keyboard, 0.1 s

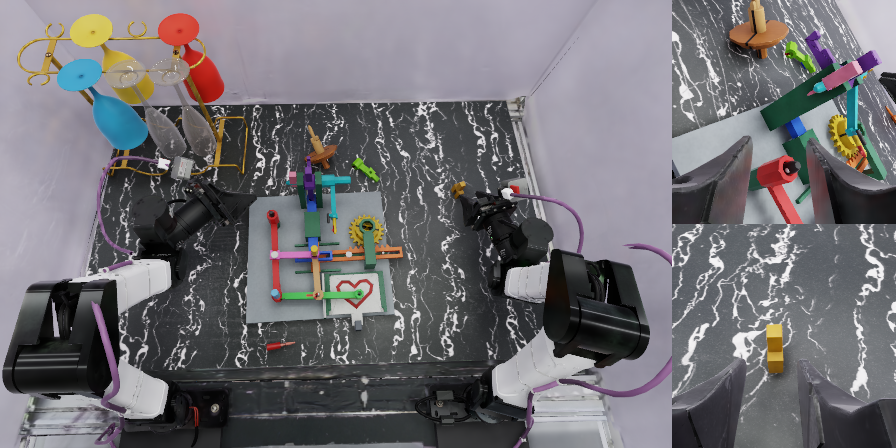R 332 763 376, -26 14 96, 96 0 26, 38. L -186 710 347, 65 13 75, 62 -66 -42, 40. Camera 839, 1 93 37, 100 -1 0

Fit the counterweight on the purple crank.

R> a1 f2 w3 x6
